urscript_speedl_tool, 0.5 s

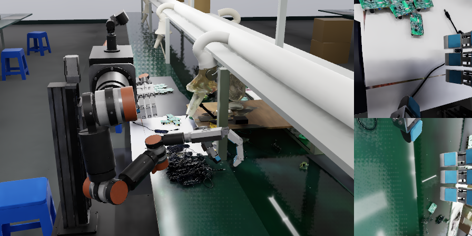R 188 682 1388, 25 94 -22, -72 33 61, 53, tips -100 -59 140, -108 -124 141, -83 -143 139, -56 -159 135. L -206 769 2187, 9 99 8, 60 1 -80, 67, tips -102 57 140, -115 140 143, -86 154 141, -55 164 136. Camera 838, 0 34 94, 100 0 0

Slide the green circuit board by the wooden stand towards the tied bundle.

speedl(in_tool([-0.044, 0.031, -0.004, -0.02, -0.09, -0.32]), a=5) # right
rq_move(158) # right
set_thumb([0.000, 0.000, 0.000]) # right
set_index([0.000, 0.000, 0.000]) # right
set_middle([-0.001, -0.002, 0.001]) # right
set_ring([0.000, 0.000, 0.000]) # right
speedl(in_tool([0.038, 0.041, -0.002, -0.15, 0.17, 0.26]), a=5) # left
rq_move(141) # left
set_thumb([0.000, 0.000, 0.000]) # left
set_index([0.002, -0.002, 0.000]) # left
set_middle([0.003, -0.005, -0.001]) # left
set_ring([0.003, -0.005, -0.001]) # left
